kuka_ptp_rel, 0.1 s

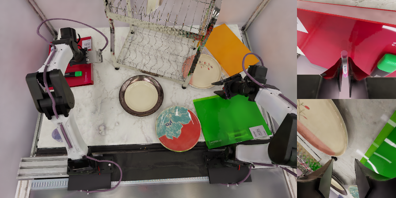R joints -15 87 45 -19 -18 60, 333 -300 64, 52 20 -83, -78 -28 -56, 40. L joints 7 131 105 -43 -1 95, 522 409 46, 35 6 -94, -94 -4 -35, 9. Camera 7 53 815, 35 -2 -94, -4 -100 1

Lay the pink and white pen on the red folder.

R: GRIP(39.7)
L: PTP_REL {A1 0.07, A2 0.10, A3 -0.17, A4 0.08, A5 0.20, A6 0.12}
L: GRIP(0.0)
